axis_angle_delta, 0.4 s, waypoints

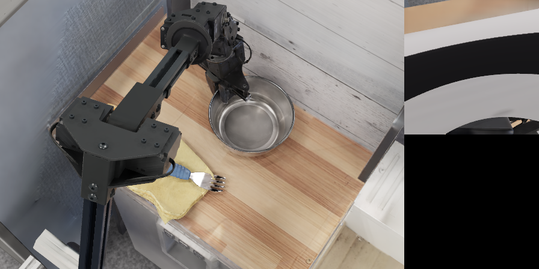R 370 82 40, -2 -18 -98, -16 -97 18, 6. Camera 6 -155 839, 33 25 -91, 60 -80 0

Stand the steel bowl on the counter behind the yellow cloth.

position: -0.1 0.0 0.0; rotation: -0.42 0.64 -0.64 0.6; gripper: 2.6
